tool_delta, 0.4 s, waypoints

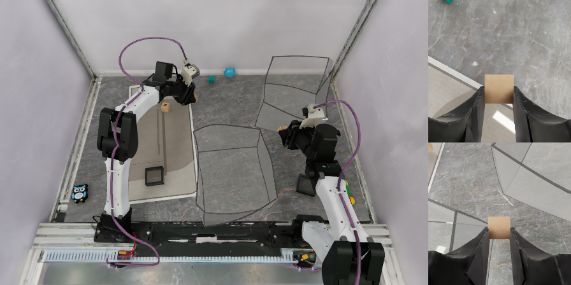R 237 781 481, -31 34 89, 94 24 23, 24. L -103 878 712, 65 61 45, 59 -4 -81, 29. Camera 966, -1 87 49, 100 1 0

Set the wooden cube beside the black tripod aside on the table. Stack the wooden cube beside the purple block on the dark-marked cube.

R532479506506507506476 L489462440514503493471
